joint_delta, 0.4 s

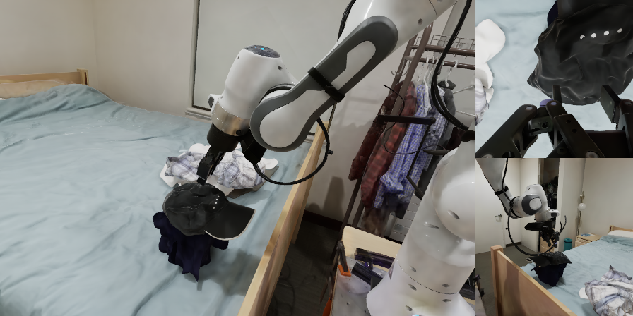R joints -12 -6 12 -149 -14 163 7, 520 -4 361, 35 -9 -93, -10 99 -14, 46. Camera 219 529 695, 35 -84 -41, -90 -43 11

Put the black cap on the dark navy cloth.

R561413450608637198358499
